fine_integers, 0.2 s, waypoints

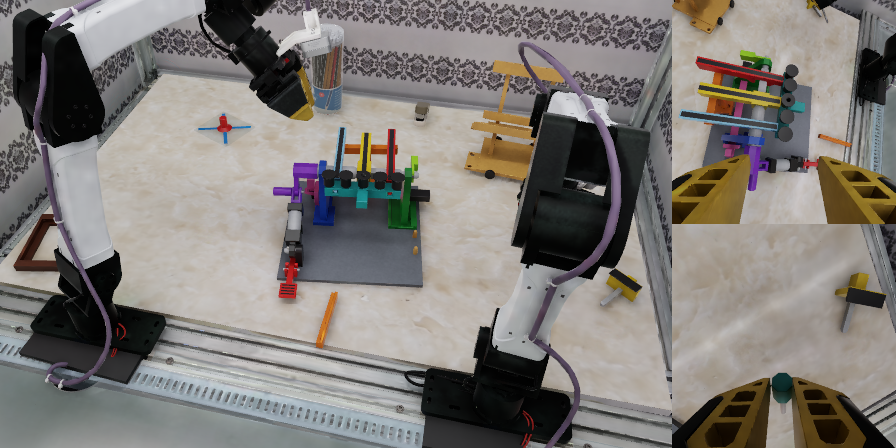R 256 -366 112, 11 -22 -97, -50 -86 14, 13. L 292 37 263, -2 -65 -76, -94 -24 23, 48. Camera -433 -181 755, 69 17 -70, 23 -97 -1
25645,-36596,11204,28503,-7443,2476,1293,29156,3691,26304,20373,-14507,5131,4770

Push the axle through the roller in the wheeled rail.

30308,-34733,14986,27838,-5638,6017,0,28376,3850,28626,19840,-14623,5803,4788
